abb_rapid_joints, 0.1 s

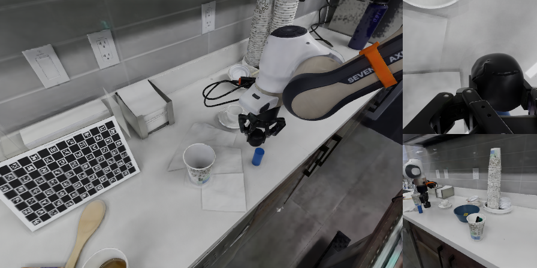R joints 9 11 10 -129 -4 140 -112, 516 172 61, 2 -1 -100, -71 -70 -1, 45. Camera 273 600 581, 52 -43 -74, -63 -78 1
MoveAbsJ [8.6,11.3,10.0,-128.8,-4.5,140.2,-111.9], vmax, fine, tool0;
g_MoveTo 45.4;

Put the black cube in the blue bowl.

MoveAbsJ [8.3,5.4,10.8,-128.3,-1.6,133.4,-113.2], vmax, fine, tool0;
g_MoveTo 5.0;
